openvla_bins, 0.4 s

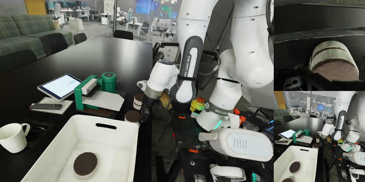R 21 150 745, -30 81 51, -6 52 -85, 89. Camera 583, 13 -85 -52

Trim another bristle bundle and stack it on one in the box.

114 130 130 128 128 128 255
